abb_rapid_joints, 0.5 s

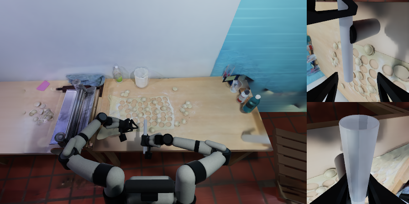R joints -51 49 -73 -132 -55 -10 -58, 330 45 144, 25 35 -90, -2 94 35, 24. L joints -56 60 -60 -95 -47 -58 -10, 409 119 190, 5 -70 -71, -3 71 -70, 54. Camera -83 -17 1270, 55 0 -84, 0 -100 0
T_ROB_R: MoveAbsJ [-51.2,49.2,-73.1,-131.8,-54.9,-9.8,-58.1], vmax, fine, tool0;
T_ROB_R: g_MoveTo 24.2;
T_ROB_L: MoveAbsJ [-56.4,59.5,-59.7,-94.7,-46.9,-57.9,-10.0], vmax, fine, tool0;
T_ROB_L: g_MoveTo 53.7;

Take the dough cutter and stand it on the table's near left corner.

T_ROB_R: MoveAbsJ [-52.6,48.8,-74.2,-131.3,-54.2,-9.3,-56.8], vmax, fine, tool0;
T_ROB_R: g_MoveTo 0.0;
T_ROB_L: MoveAbsJ [-53.5,56.2,-57.3,-91.9,-48.0,-58.7,-6.4], vmax, fine, tool0;
T_ROB_L: g_MoveTo 54.5;
